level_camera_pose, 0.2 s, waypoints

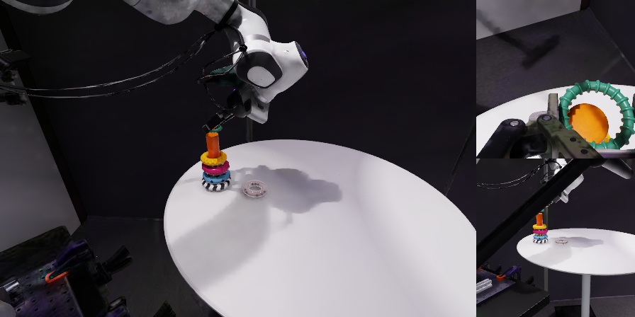R -88 282 731, -69 64 34, 45 1 89, 63. Camera 501, 0 48 88, 100 1 0
R478571433431564534545501589063

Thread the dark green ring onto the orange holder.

R477574432431564534545501589023
